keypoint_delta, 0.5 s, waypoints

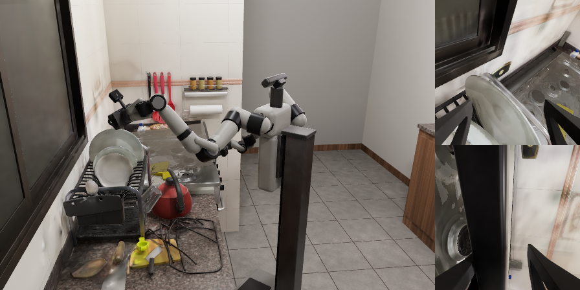R -57 753 2007, -98 18 -6, -18 -98 -3, 40. L -423 460 1585, -64 34 68, 63 -26 73, 69. Base. Camera 870, 0 34 94, 100 0 0

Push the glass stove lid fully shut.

R507534501500496499502505499 L499500499506498505499502500 B500500500
